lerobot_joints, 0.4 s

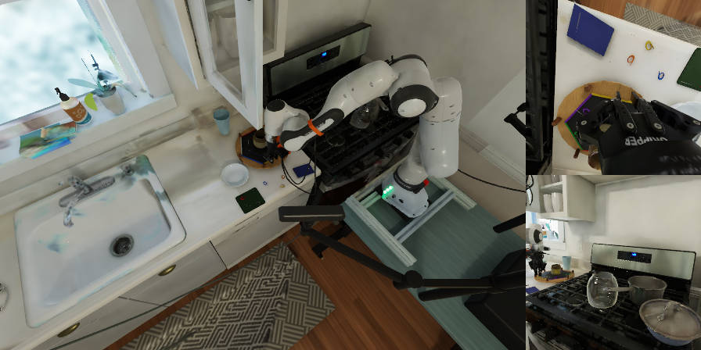R joints 46 27 -2 -111 2 137 29, 439 -434 61, 0 3 -100, 97 26 0, 30. Camera 867 132 1056, -28 -44 -85, -84 54 0
{"j1.pos": 46.4, "j2.pos": 27.1, "j3.pos": -1.5, "j4.pos": -111.1, "j5.pos": 1.6, "j6.pos": 137.3, "j7.pos": 29.4, "grip.pos": 34}

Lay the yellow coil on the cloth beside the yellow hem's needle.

{"j1.pos": 49.3, "j2.pos": 21.1, "j3.pos": 6.1, "j4.pos": -124.8, "j5.pos": -4.1, "j6.pos": 145.8, "j7.pos": 8.3, "grip.pos": 41}
